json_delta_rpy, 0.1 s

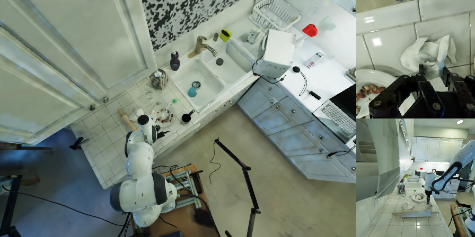R 432 -69 58, -2 -2 -100, -13 99 -2, 30. Camera 128 -179 1258, 29 -9 -95, -31 -95 0

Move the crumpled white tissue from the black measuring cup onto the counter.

{"arm": {"position": {"x": -0.5, "y": 0.4, "z": 0.3}, "grip": 0.72}}
